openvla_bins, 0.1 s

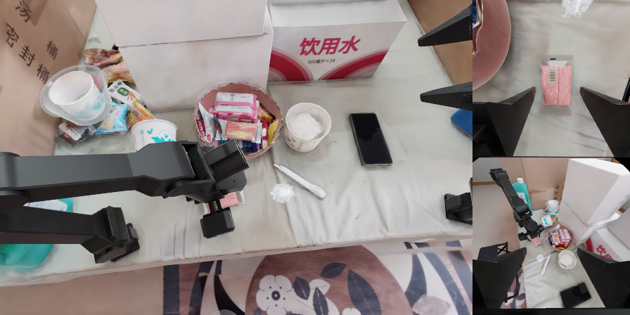R 234 -109 309, -75 8 65, 25 -88 40, 86. L -42 90 605, 22 30 93, 28 89 -35, 72. Camera 619, 0 -43 -90

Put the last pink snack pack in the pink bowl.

128 128 128 128 128 128 255 129 129 131 128 128 128 206
